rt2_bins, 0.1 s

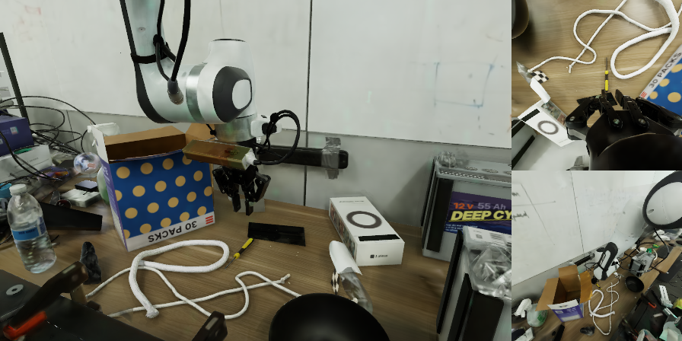R 539 47 123, 5 1 -100, 7 100 1, 26. Camera 5 -261 448, 83 42 -36, 45 -89 -3

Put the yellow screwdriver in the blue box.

0 128 128 126 129 128 129 175
